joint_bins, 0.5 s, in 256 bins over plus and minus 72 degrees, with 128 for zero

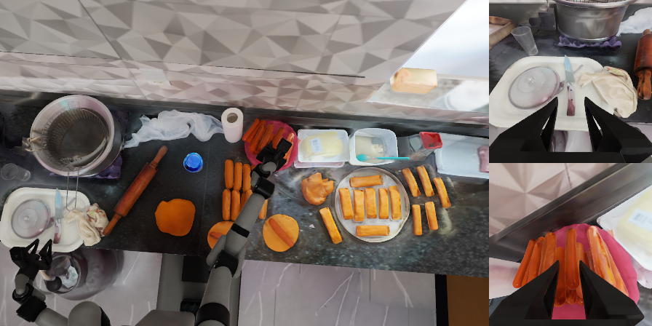R joints -23 -9 32 -72 3 41 -1, 665 -342 75, 79 -16 -59, -39 -88 -28, 33. L joints 42 5 74 -139 9 39 -68, 242 488 95, 85 2 -53, 2 -100 0, 44. Camera 347 -238 1289, 19 1 -98, 6 -100 0

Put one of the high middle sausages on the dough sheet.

121 131 129 147 128 116 127 73 128 128 128 128 128 128 128 129
